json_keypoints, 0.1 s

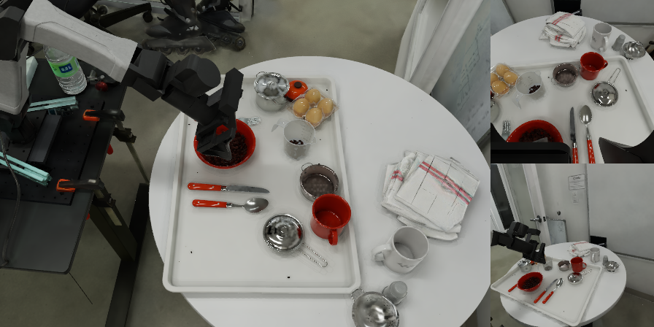R 515 -34 214, 73 -4 -69, -4 -100 2, 74. Camera 599 -579 1030, -5 52 -85, 100 9 0
{"arm": {"points": [427.8, -28.9, 296.4, 516.9, 12.9, 213.2, 513.0, -81.0, 214.9]}}

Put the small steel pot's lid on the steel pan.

{"arm": {"points": [394.6, 1.4, 327.1, 468.0, 48.8, 232.4, 470.2, -44.9, 233.6]}}
